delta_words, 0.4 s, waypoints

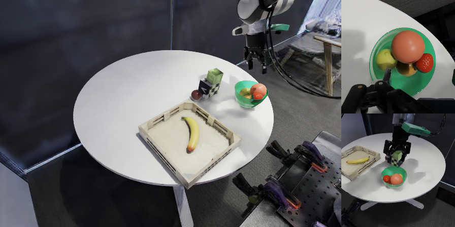R 387 424 690, 27 93 -25, 26 -32 -91, 86. Camera 597, 1 71 71, 100 -1 0

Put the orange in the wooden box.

R right 6 down 3 away 11 tipaway 1 ccw 1 tipright 2
